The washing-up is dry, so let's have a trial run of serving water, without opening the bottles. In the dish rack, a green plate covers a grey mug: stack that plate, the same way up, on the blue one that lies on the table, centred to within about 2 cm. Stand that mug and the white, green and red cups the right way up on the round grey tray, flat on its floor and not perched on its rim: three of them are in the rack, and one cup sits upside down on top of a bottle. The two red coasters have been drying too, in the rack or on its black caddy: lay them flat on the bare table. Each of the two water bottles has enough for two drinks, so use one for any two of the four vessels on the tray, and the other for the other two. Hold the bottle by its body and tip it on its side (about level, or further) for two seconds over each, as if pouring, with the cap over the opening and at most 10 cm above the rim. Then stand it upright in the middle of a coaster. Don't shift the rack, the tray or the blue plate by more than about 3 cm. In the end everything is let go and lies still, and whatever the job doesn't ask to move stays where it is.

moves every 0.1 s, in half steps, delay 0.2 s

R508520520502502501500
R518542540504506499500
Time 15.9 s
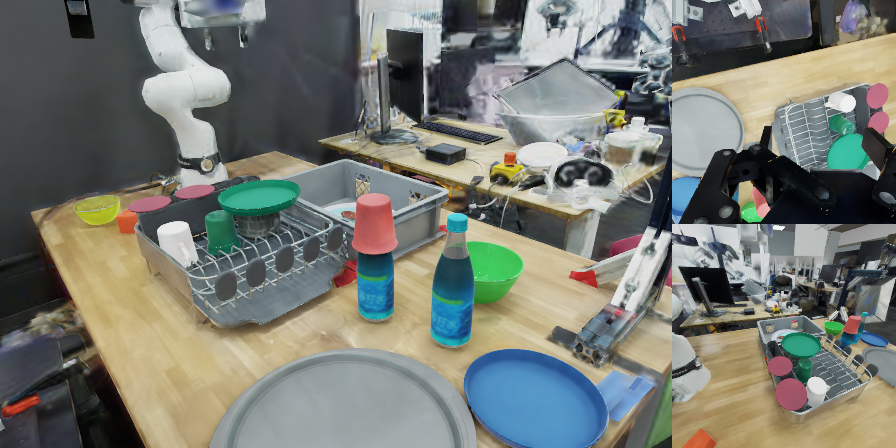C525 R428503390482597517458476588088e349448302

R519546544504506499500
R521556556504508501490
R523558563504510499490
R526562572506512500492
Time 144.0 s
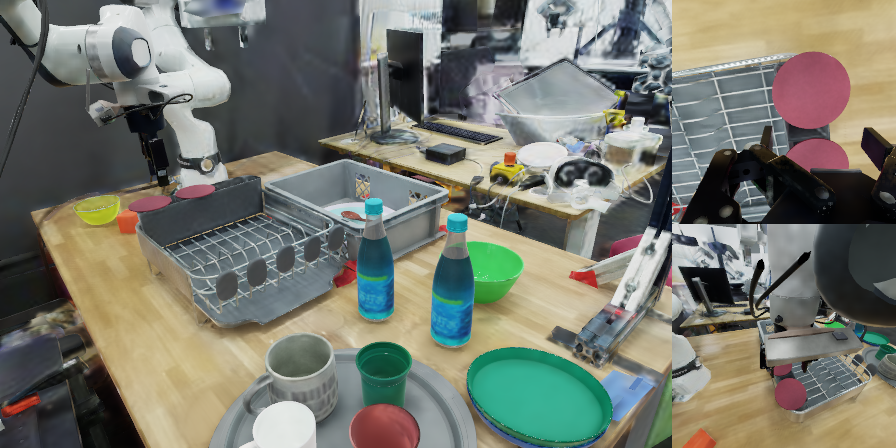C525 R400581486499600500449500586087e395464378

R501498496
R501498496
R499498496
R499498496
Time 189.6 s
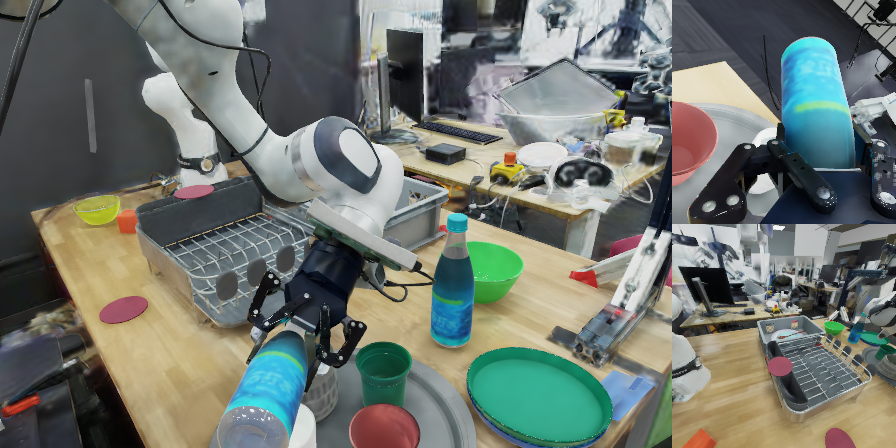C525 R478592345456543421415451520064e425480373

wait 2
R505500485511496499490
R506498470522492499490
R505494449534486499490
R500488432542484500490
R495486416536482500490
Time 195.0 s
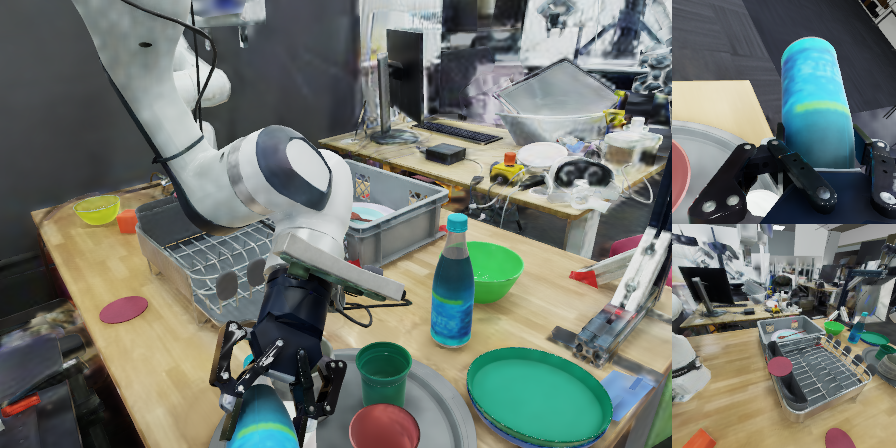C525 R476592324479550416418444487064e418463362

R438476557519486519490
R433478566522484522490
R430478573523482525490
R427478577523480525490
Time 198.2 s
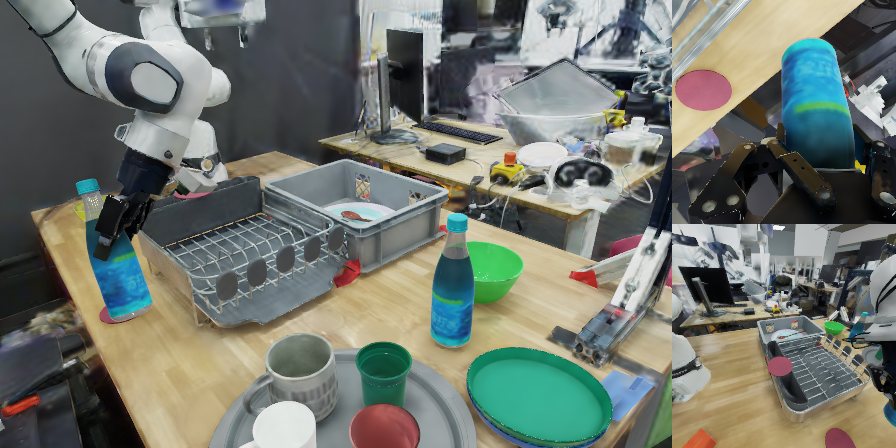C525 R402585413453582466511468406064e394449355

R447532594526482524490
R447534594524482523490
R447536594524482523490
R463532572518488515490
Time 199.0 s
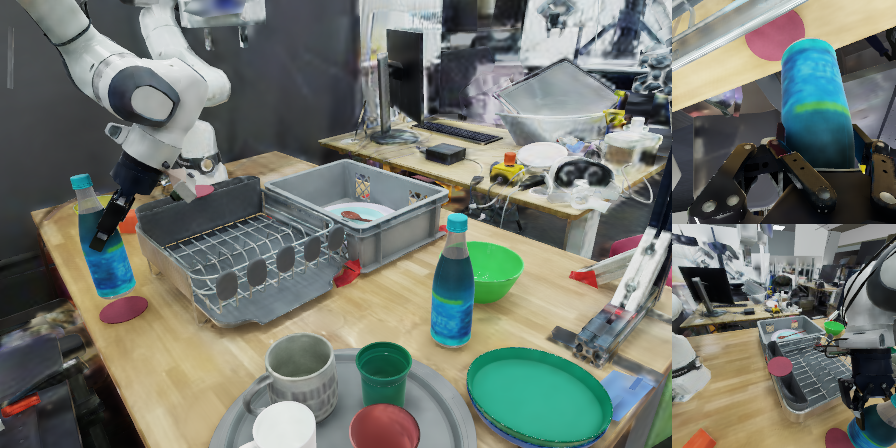C525 R389589432443578475528489404064e397455365

R484552539510496508490
R490546530509496505490
R494540523505498504490
R496536518
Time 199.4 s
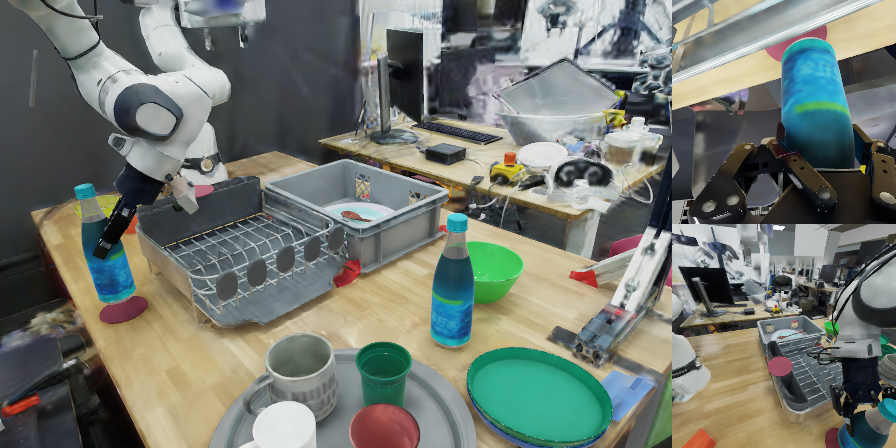C525 R386595435441577476531494405064e399459370

R496536518
R497536516
R497536516
R495532513e523520514
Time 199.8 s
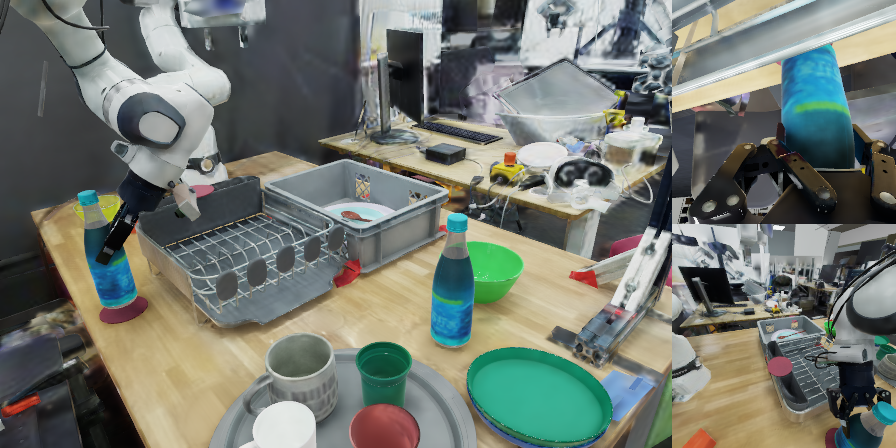C525 R386598436440577476531495405064e400461372

R495526513e520518511
R498520512
R501518511
R503518510
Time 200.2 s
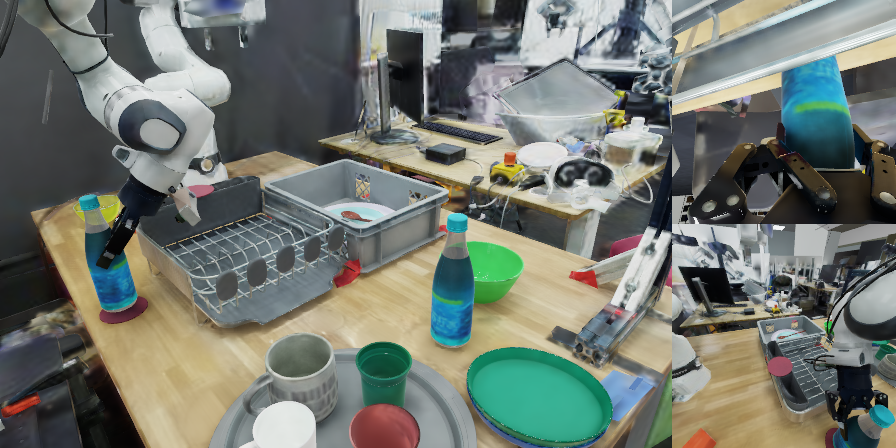C525 R385600437440576477531495405064e402462373

R501518509
R502516507
R503512503
R504508501
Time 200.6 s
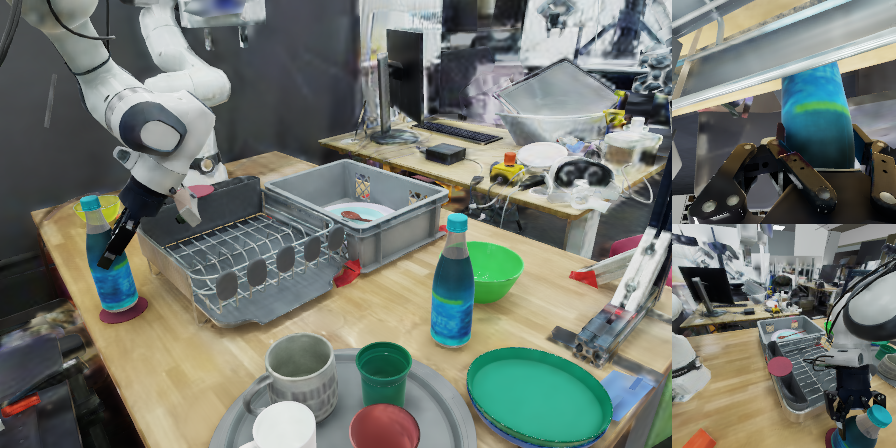C525 R385601438439576478531496405064e403463373

R503502499
hold
hold
hold
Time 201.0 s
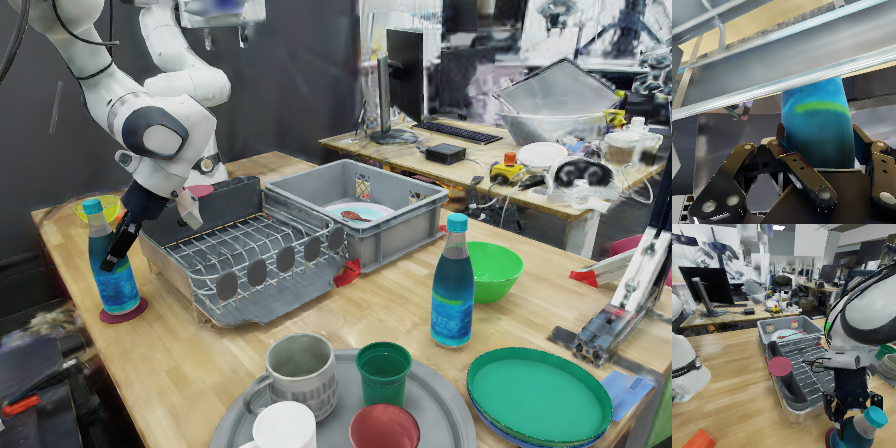C525 R386603438440576477531496405064e403464374

R501500498
R503504499
R503506499
R503506499
R503506499500500500524
R503504499500500500524
R503504499500500500524
R503502499500500500517
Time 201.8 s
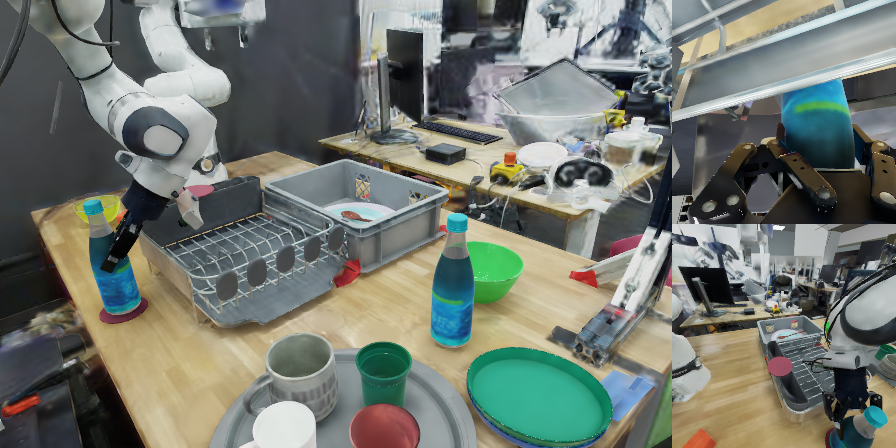C525 R386603438440577477532496405068e404464374

R521472505500500500508e512492485
R540444514e511484474
R557410532504498495500
R567384546504494489500
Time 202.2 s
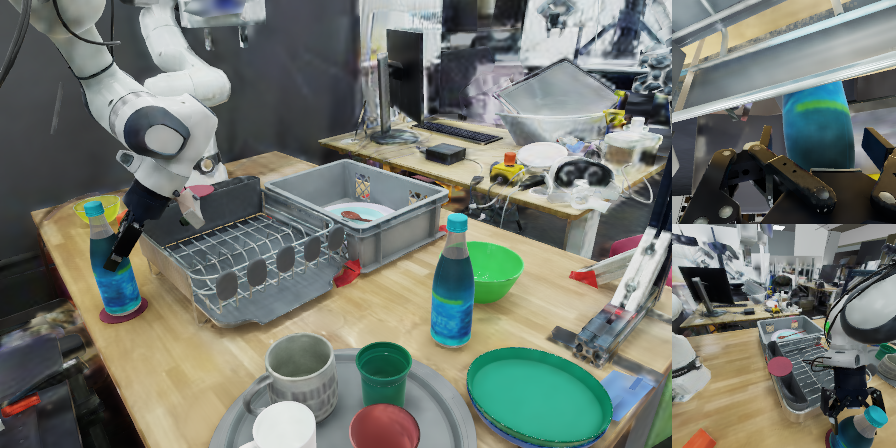C525 R387602439440577478532497405088e404464373

R551388560510488478500
R534404569512484470500
R510434550509486474500
R503454554510484472500
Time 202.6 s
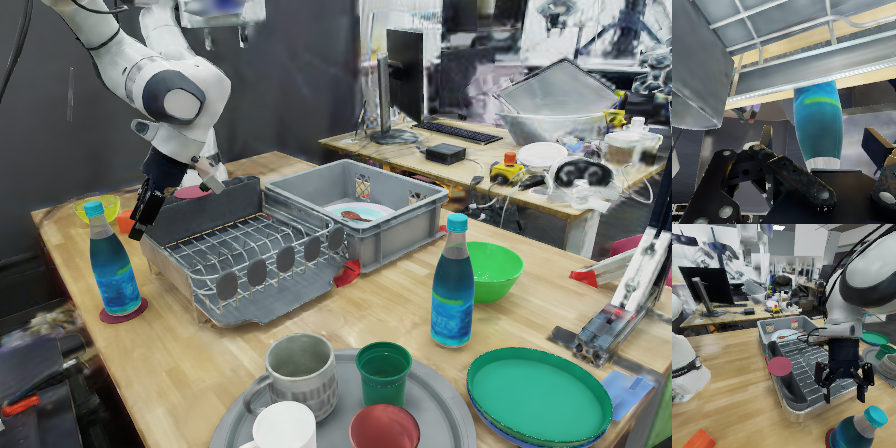C525 R398590448447582481536502407088e404461370

R506466561511484468500
R506476555509488474500
R506480568512488472500
R511484578514488471500
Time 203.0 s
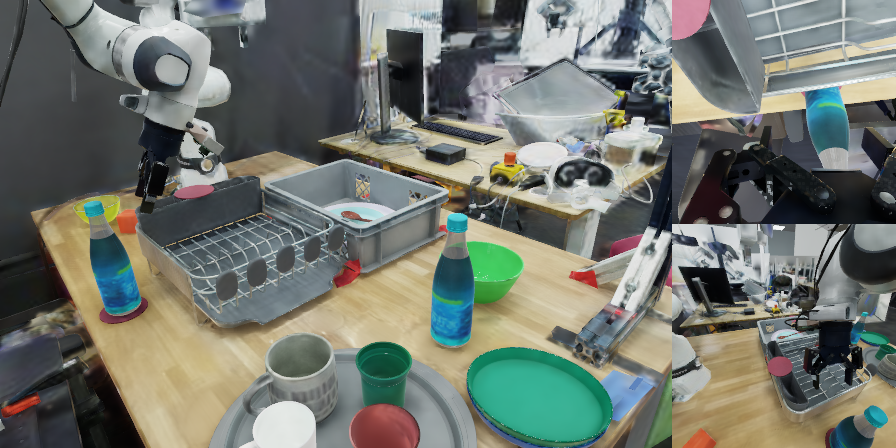C525 R401582457461590482546503411088e400459369

R512488576514490473500
R511496584514490473500
R512504589514490473500
R513508591514490473500
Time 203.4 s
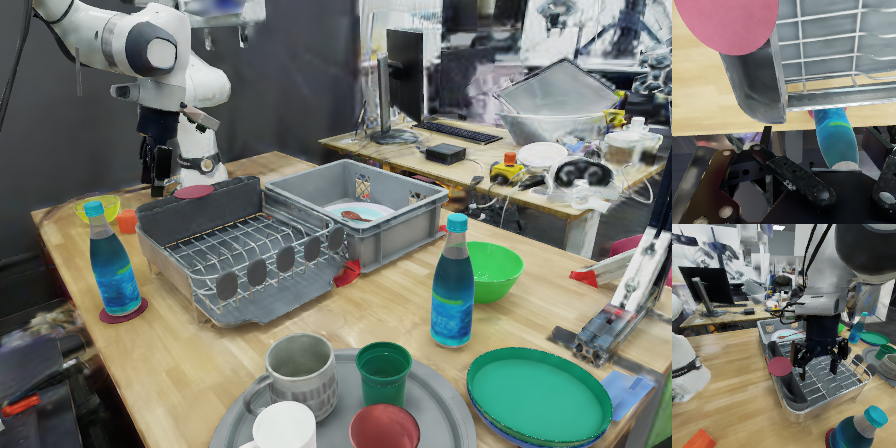C525 R403579467475596487554503416088e397460371

R508510570509494480500
R506510563508496482500
R506510555508496484500
R507508553507498486500
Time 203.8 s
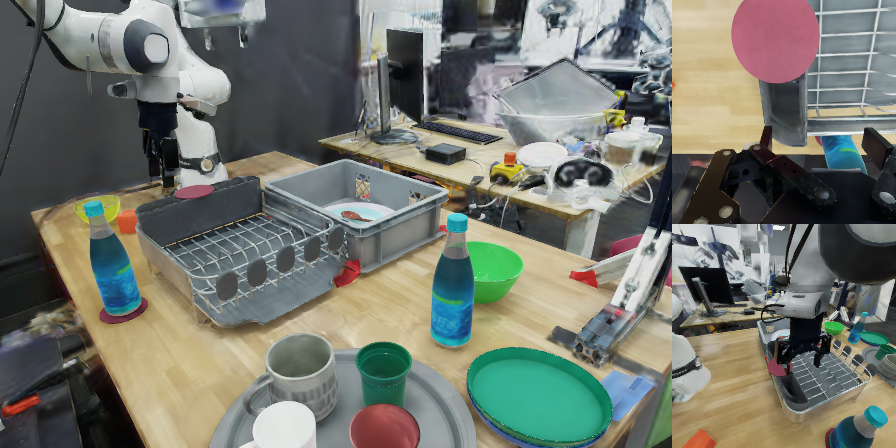C525 R405579479488599493561502420088e396463375

R505506548506498487500
R503506541506500489500
R502506537504500489500
R502506532503502491500
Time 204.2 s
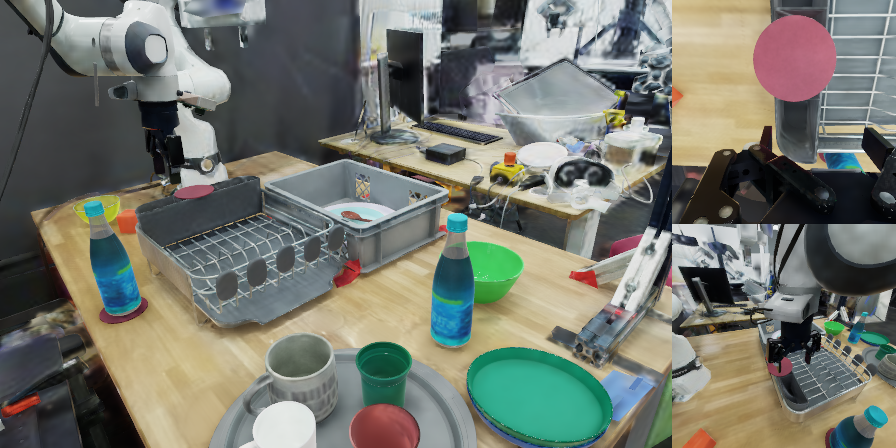C525 R406580485494600497564502423088e395465378

R500504530503502491500
R500504530505502491500
R499504527505502491500
R497504520503504492500
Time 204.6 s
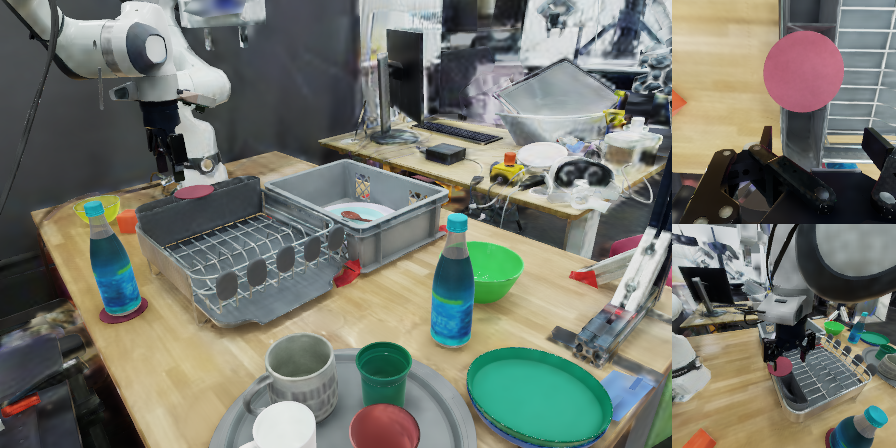C525 R407580488497600498565501424088e395466380

R497504516502504494500
R496504511501504496500
R497504509501506496500
R497504509501506496500
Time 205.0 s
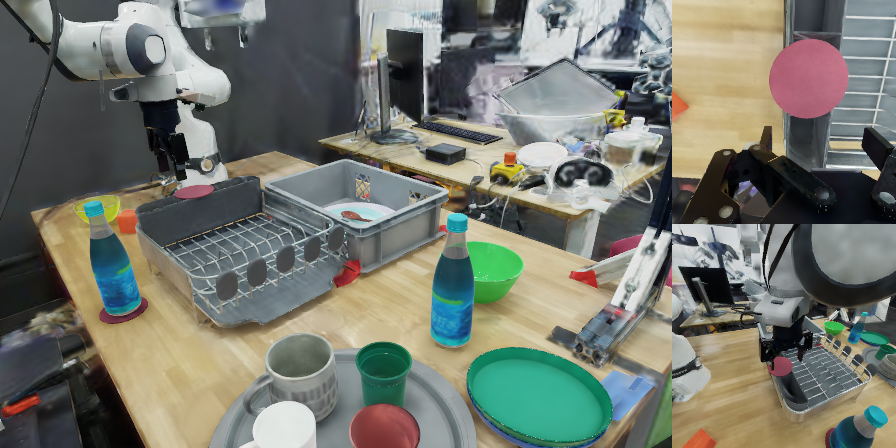C525 R407580490499600500566501425088e394467380

R497502509
R496502507
R496502505
hold
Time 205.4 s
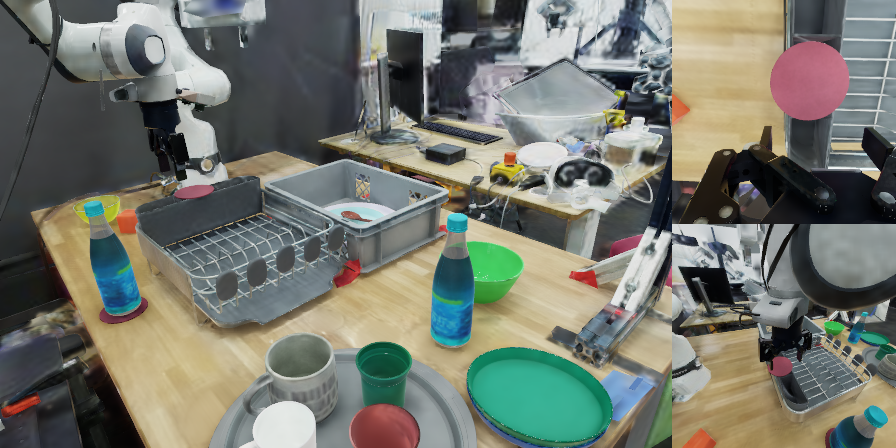C525 R407580491500600500565500424088e394467381

hold
hold
hold
hold
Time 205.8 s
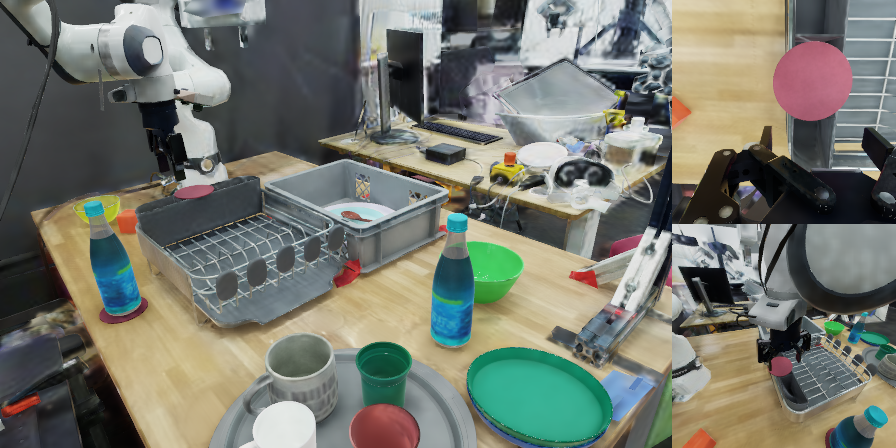C525 R406581491500600500564500423088e393467381

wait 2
R498530499
R496554499
R497558497
R498562495
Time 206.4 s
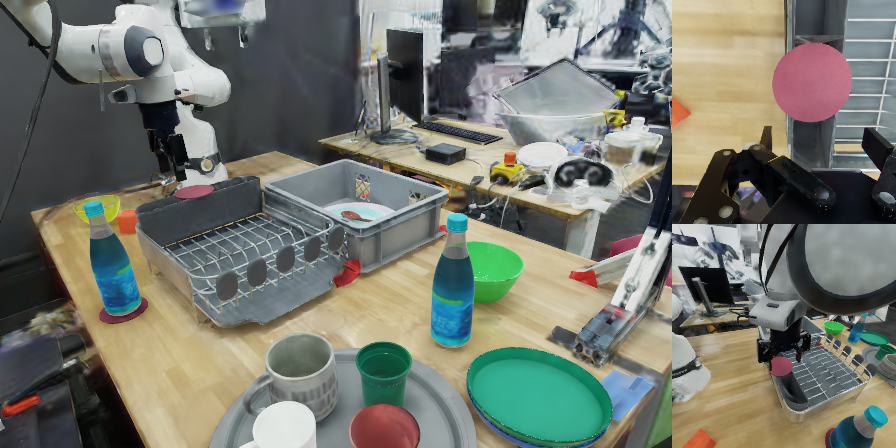C525 R406583491500600500564500423088e393468382

R498556495
R498544495
R498534495
R498528495
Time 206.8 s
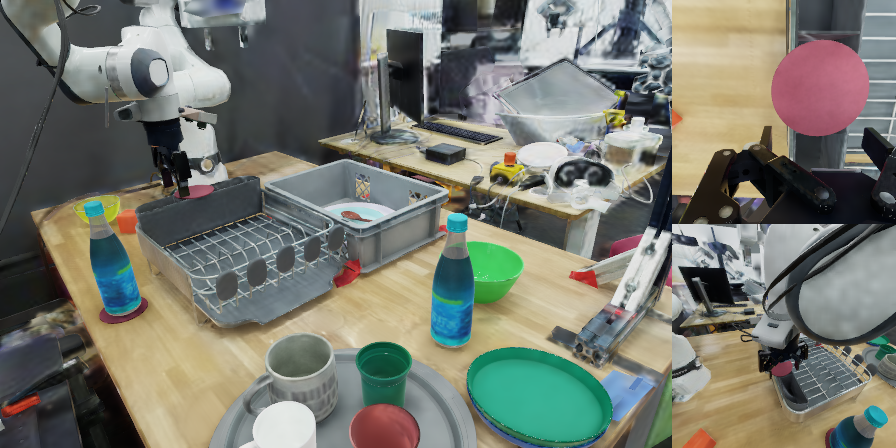C525 R406591492500600500564500423088e394472385

R499516496
R499508496
R506502500
R509500503
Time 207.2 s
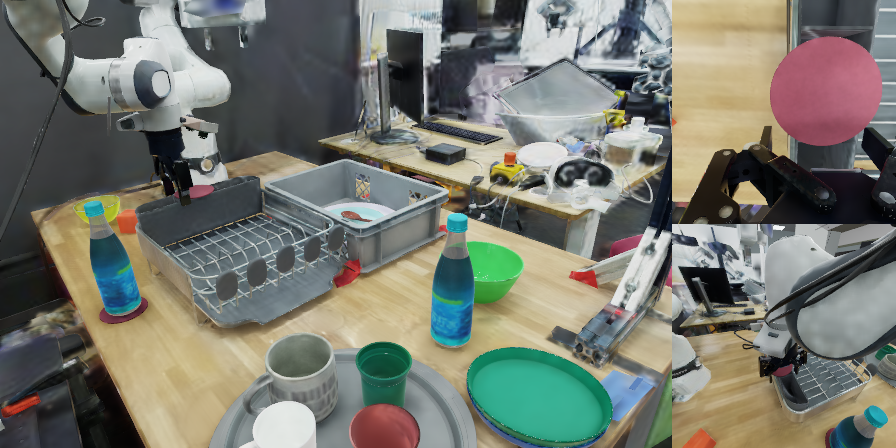C525 R406595492500600500564500423088e395474386

R509498503
R511500506
R512500508
R512500508
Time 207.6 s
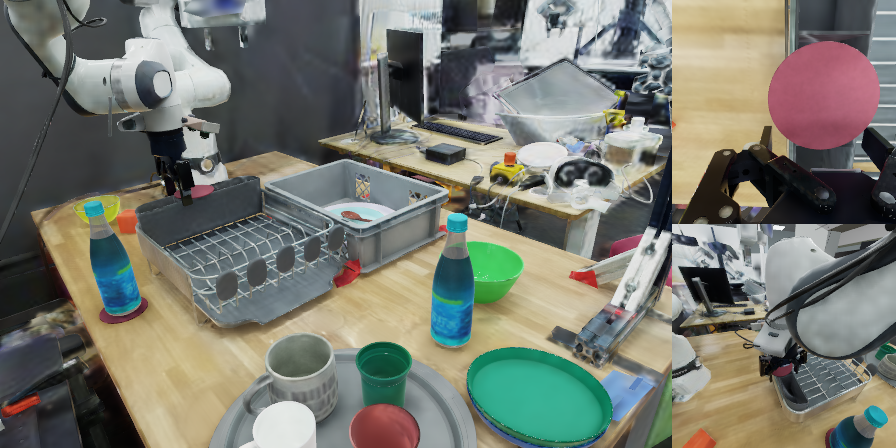C525 R407595492500600500564500423088e395474386

R512500508
R511500506
R508500503
R504500499
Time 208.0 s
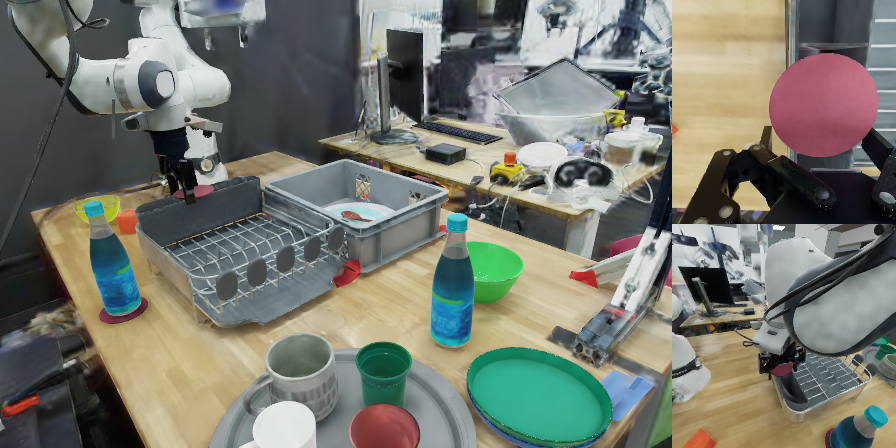C525 R409595494501600501563501423088e395475387

R503500497496496501500
R502500494495496502500
R502500494495496502500
R502498494495496502500
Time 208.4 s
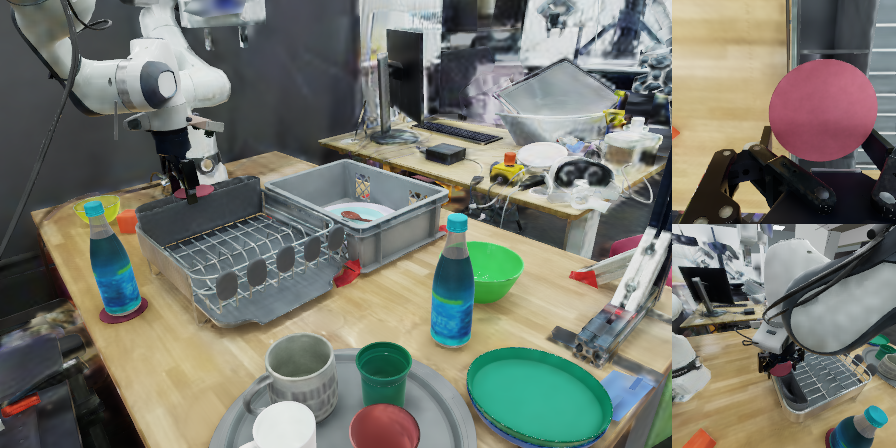C525 R409596494501600502563501422088e395476388

R500498494
R499498496
hold
hold
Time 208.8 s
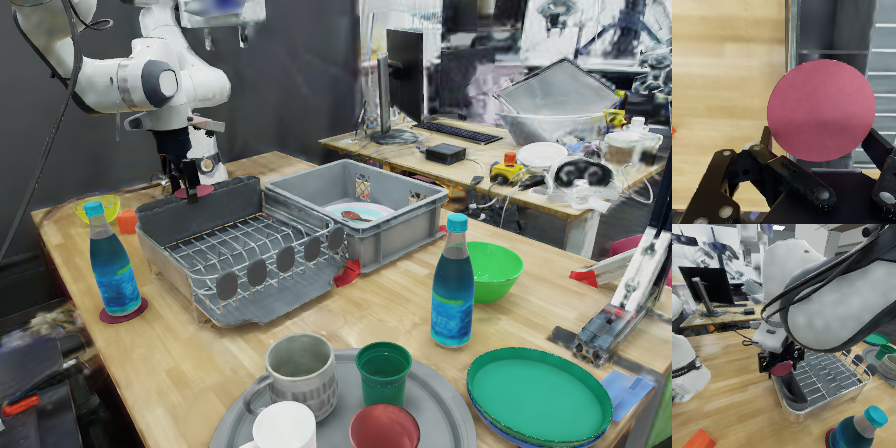C525 R409595494501600500564499424088e396476388

hold
hold
R496502501
R496500501501502503480
R495500502501502503480
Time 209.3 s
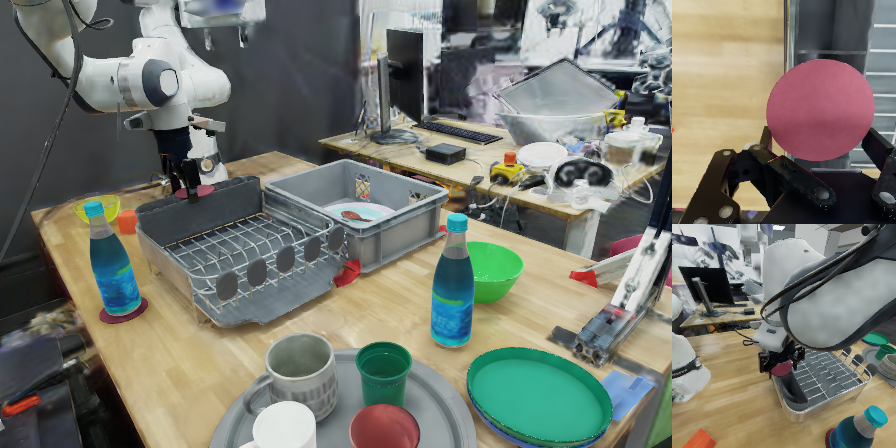C525 R410595494501600499565499424088e396476388

R495500502502502501483
R496500501500502500484
R496500501500500500484
R496500501500500500484
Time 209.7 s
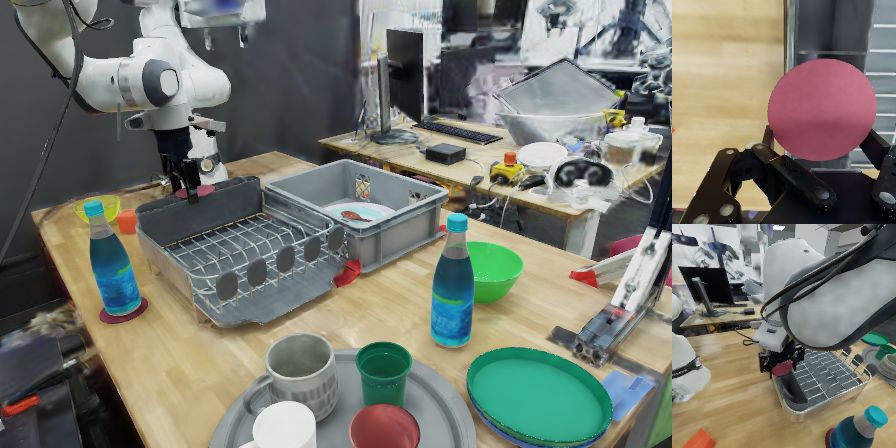C525 R410595494500600499565499424085e396476388

R496500501
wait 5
R498488499
R498476499
R500448500
R501422498
R501428496
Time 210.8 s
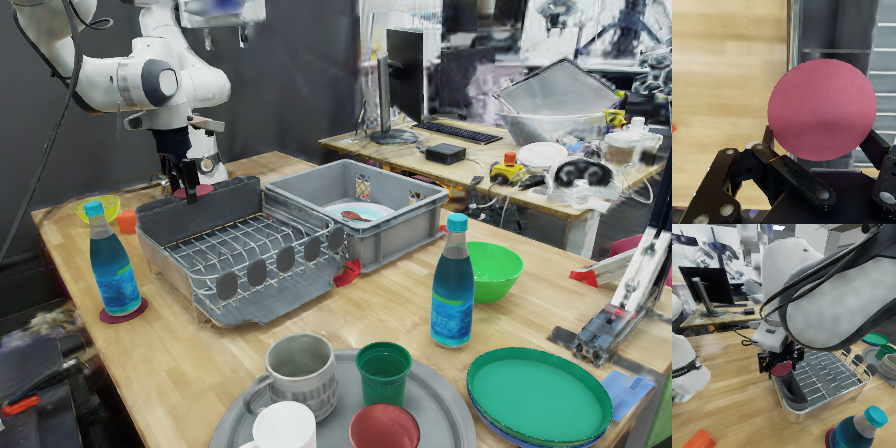C525 R409594494500600500565500424085e395475387

R503446492
R501470490
R502486488
R502492488
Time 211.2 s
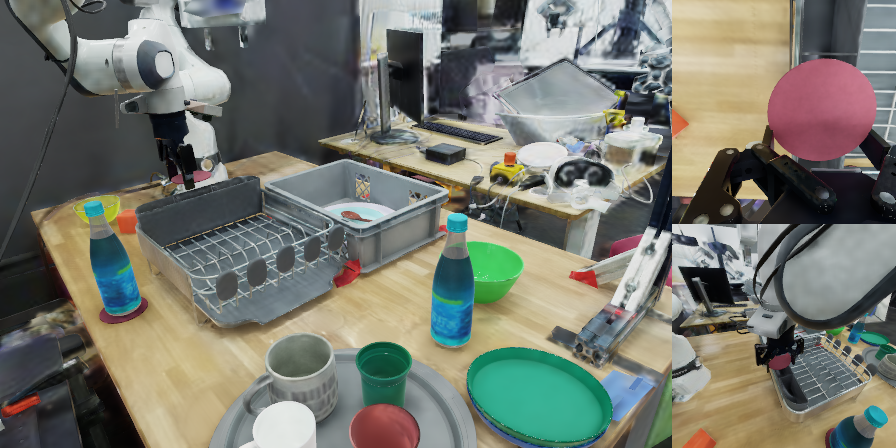C525 R409587495500600500564500424085e395473386

R501492490
R503492491
R503492492
R503494492
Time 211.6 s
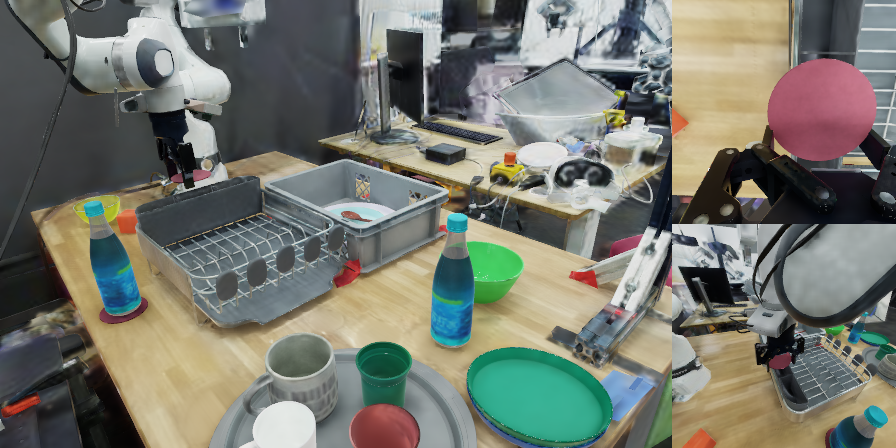C525 R409586495500600500564500424085e395473386

R503496492
R502498494
hold
hold
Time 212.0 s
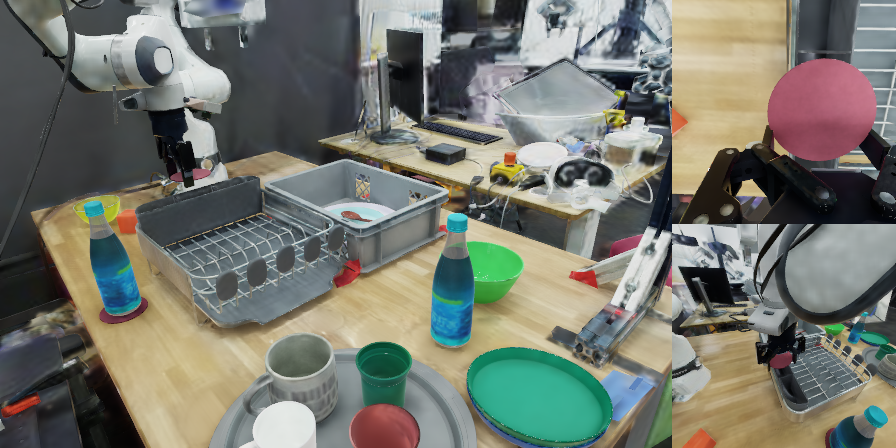C525 R409585494500600499564499424085e395472385

hold
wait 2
R522494484502510501490
R544486464502518501490
R550484460502520501490
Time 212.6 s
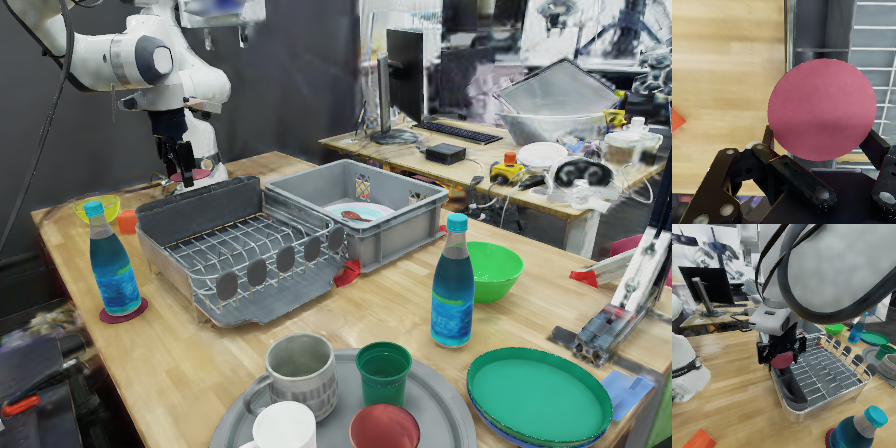C525 R409585493500600499564499423085e395471384

R559478451503524499490
R561476447503528499490
R564476444503532499490
R548482459505526498490
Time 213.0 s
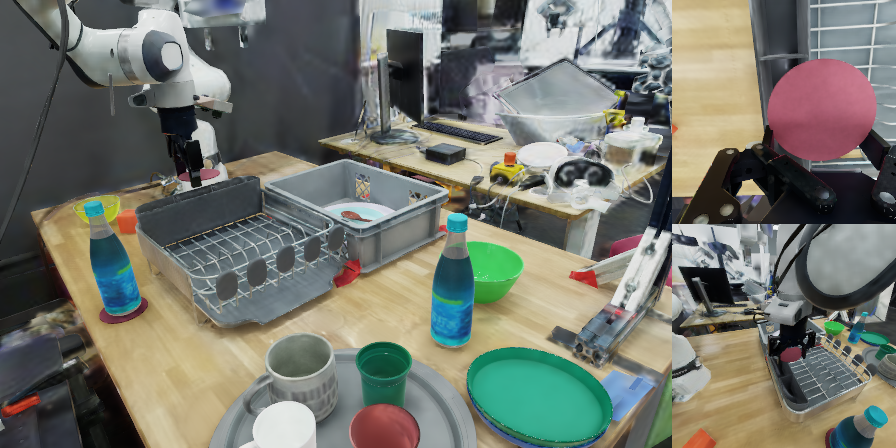C525 R418583486499600498557499418085e397467380

R548484457505526498490
R552486454505528498490
R561486447505532498490
R550488460505526498490
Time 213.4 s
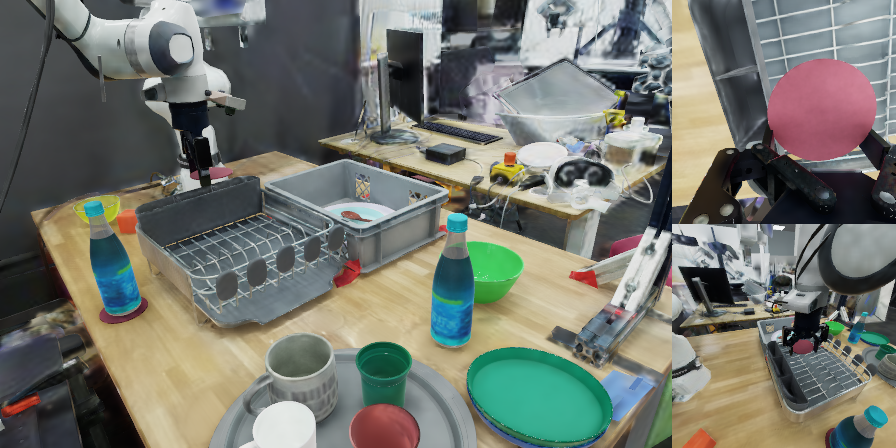C525 R426580478498600498546499411085e398463375

R552488459505528498490
R555490456505530498490
R564490450503532497490
R551492462503526497490
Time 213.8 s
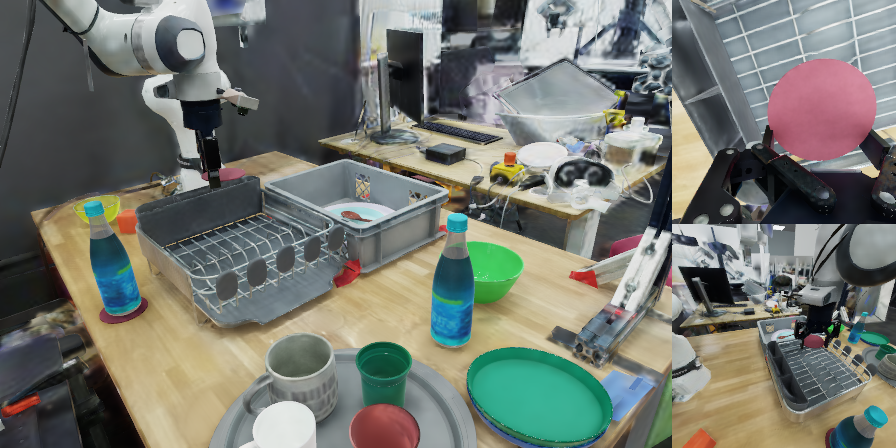C525 R434578471497600498536499407085e399460371

R553492461503526497490
R554494459505528498490
R563496452506532496490
R551496462506526496490
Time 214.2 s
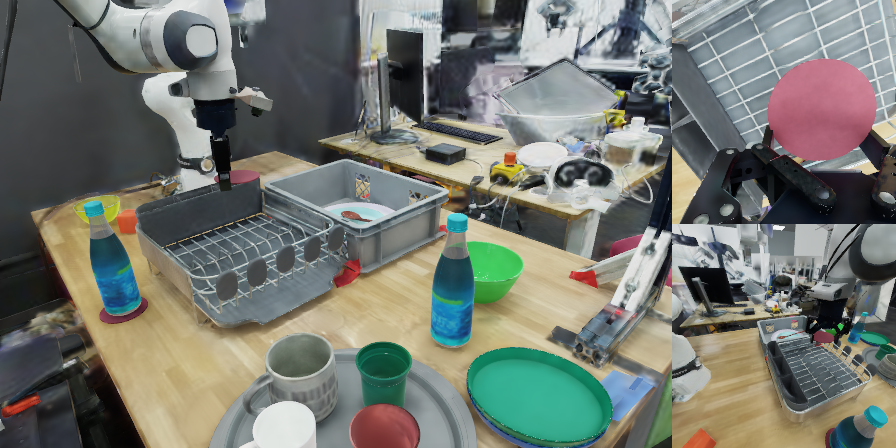C525 R443577462497600498523499403085e400457367

R554496459504528495490
R557496458503530497490
R567496453503532497490
R554498466505526498490
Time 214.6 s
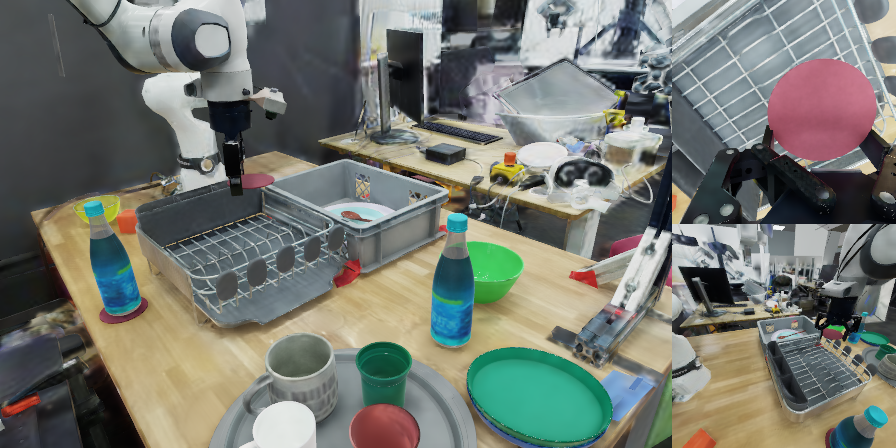C525 R451577455497600498512499401085e401456364

R557498464506528496490
R560498461504530495490
R567498453503532497490
R554498466503526497490
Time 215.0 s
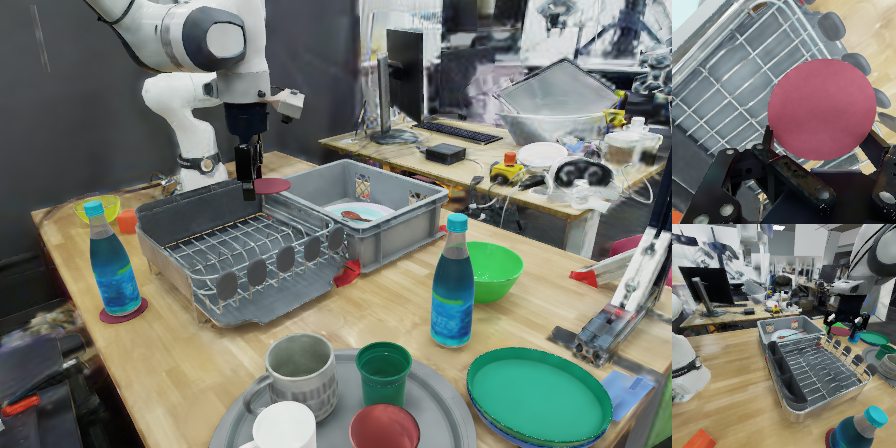C525 R461577447496600499498499400085e403455361

R557498464503526497490
R560498461504530495490
R569498454504532495490
R556498466504526495490
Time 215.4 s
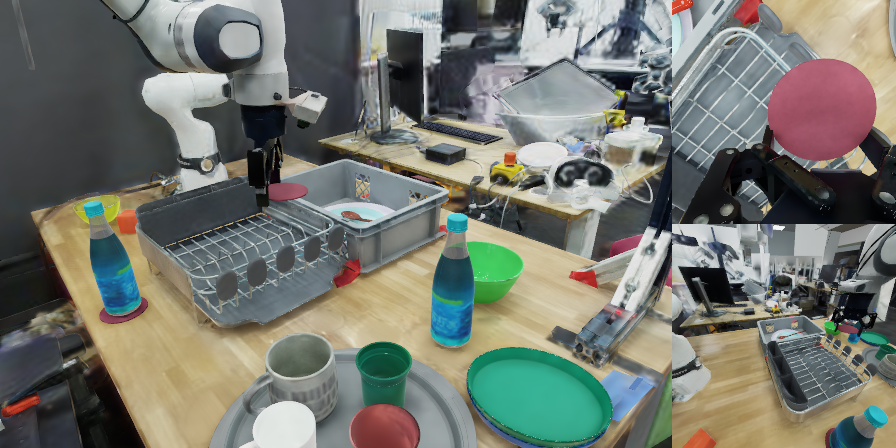C525 R468577440496600500487499401085e404454359

R559502463501526496490
R564506463501528496490
R572508457501532496490
R559508469501526496490
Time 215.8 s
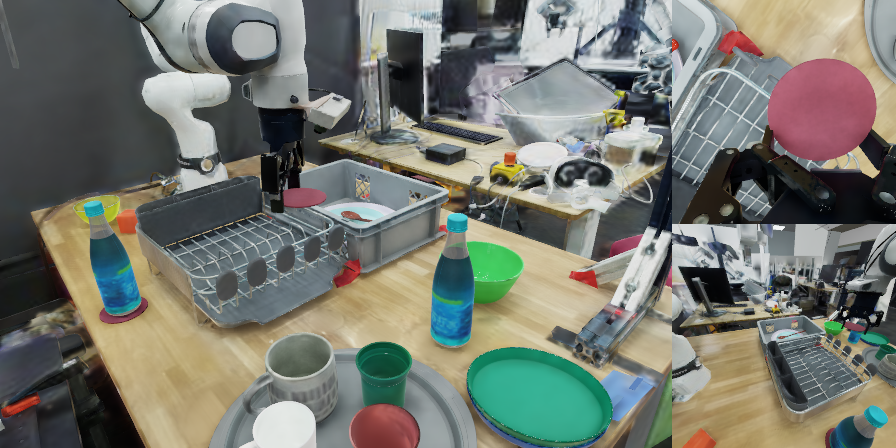C525 R477577432496600500475499403085e406454357

R563522471501526496490
R566536474501528496490
R576548471501530496490
R565544482501522496490e541526510
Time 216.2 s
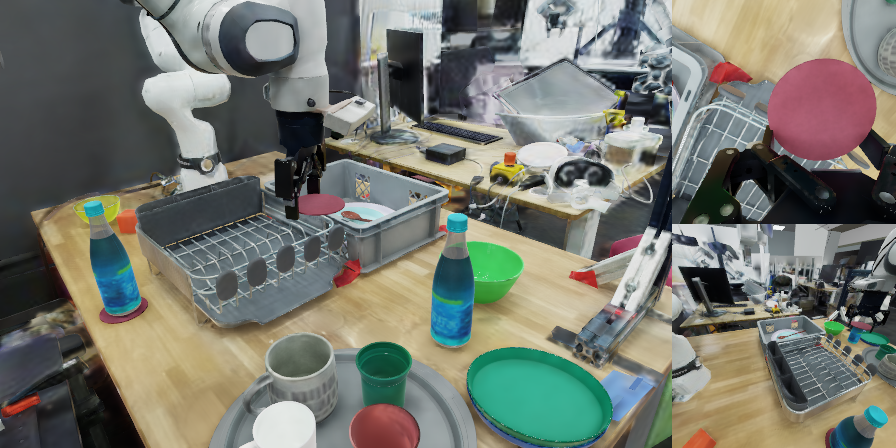C525 R485577424495600501462499408085e409454355

R562558492500520494490e549536519
R559570506502518494490
R562586511500516494490
R552570516499512496490
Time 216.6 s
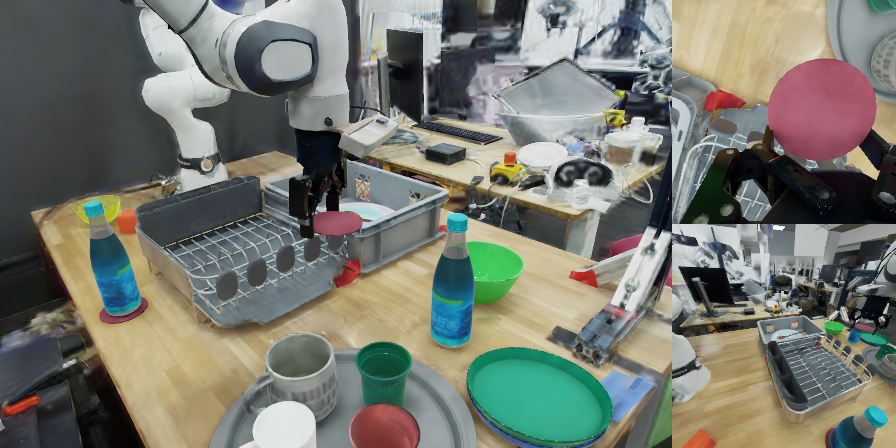C525 R492584418495600502453499412085e413457356

R546578526501510496490
R541584535501506496490
R537596540502506494490
R534580537501504496490
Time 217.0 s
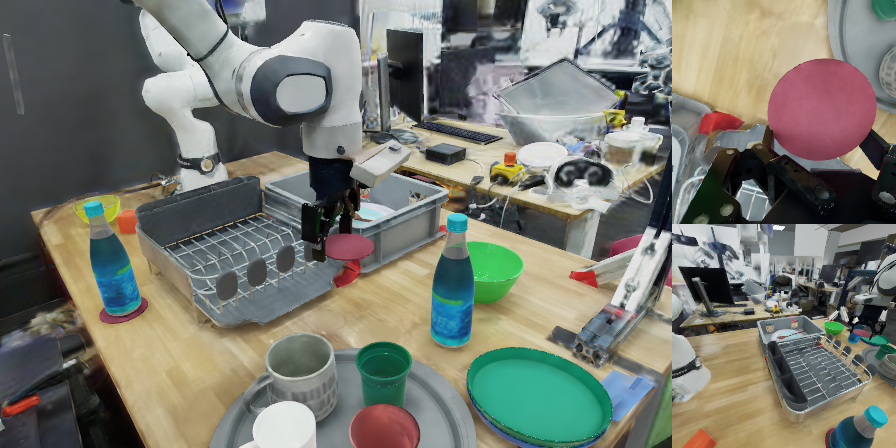C525 R495593416495600501450498414085e418461359

R532586536501504496490
R534590537503504497490
R536598538504504495490
R533582534504504495490
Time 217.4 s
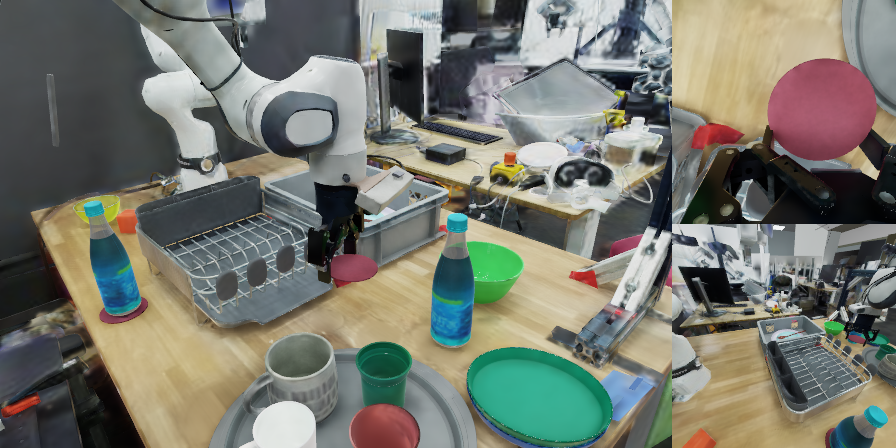C525 R497606419495600500449498414085e423469364

R529582531504504495490
R528574531503504497490
R526570528
R524566527
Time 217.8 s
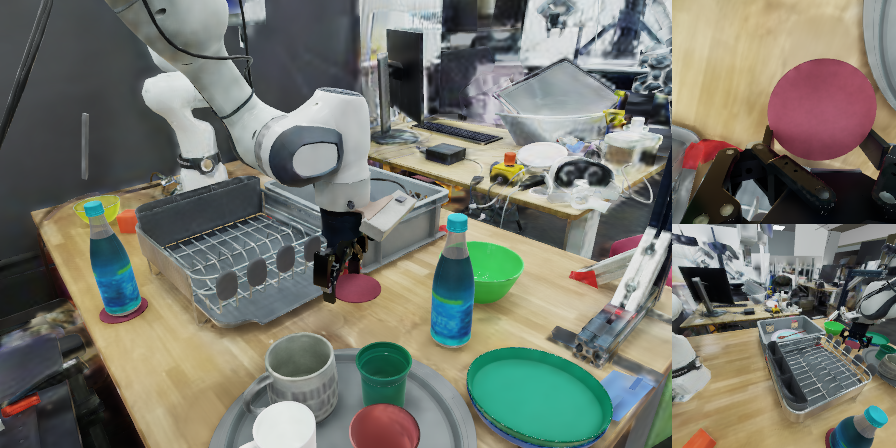C525 R498616420495600501449498414085e427475367

R525558526504502495490
R523546525504502495490
R521540524504502495490
R519536524
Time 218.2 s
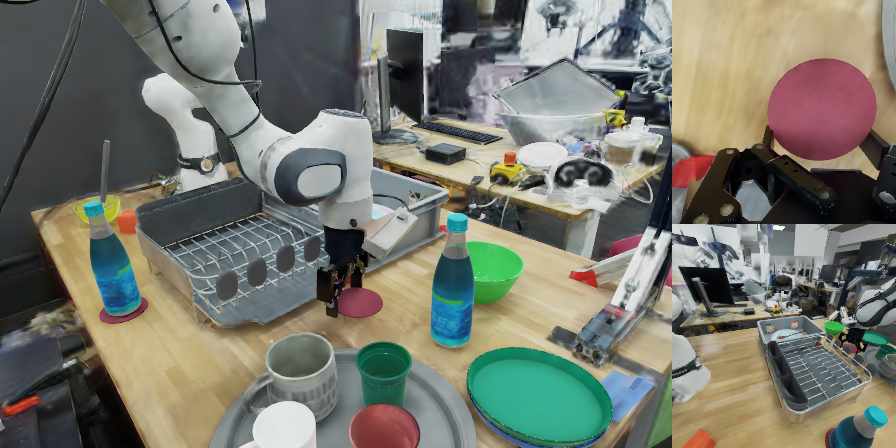C525 R499624420495600500449498414085e429480369

R519534524
R518534523
R518536523
R518534523
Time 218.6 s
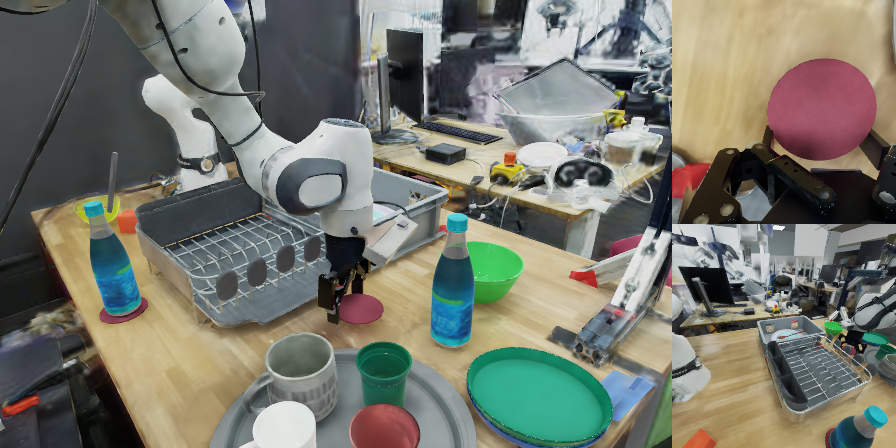C525 R499626420496600500449498414085e430482370

R518530521
R518524521
R518518521
R518516523
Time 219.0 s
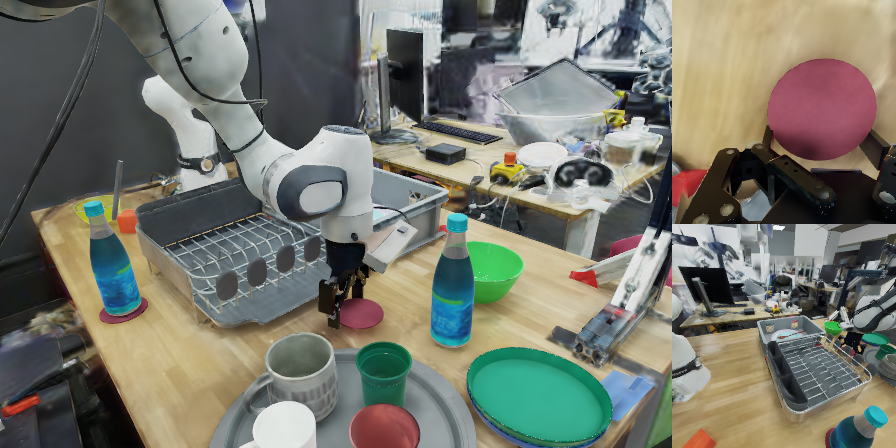C525 R499629420496600500449498414085e431484370

R516514522
R513514517
R509512511
R507508504
